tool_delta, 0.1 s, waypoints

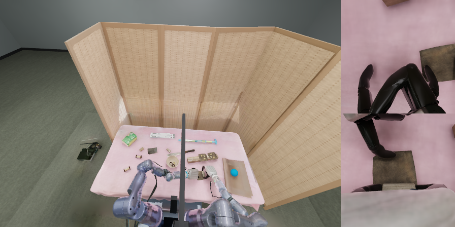R 317 1217 436, -53 85 -2, -6 -1 100, 49, tips -11 90 121, -24 131 139, -28 80 91, -40 81 72, -56 80 65. L 202 1216 429, -10 100 1, 99 10 -6, 97, tips 38 69 132, 49 153 131, 42 81 77, 52 80 59, 66 80 48. Camera 1233, 1 72 70, 100 -2 0

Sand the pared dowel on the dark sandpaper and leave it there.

R516495511500500500481t500499501i500500500m500500500 L500500500501500500506t500501500i500499500m500500500
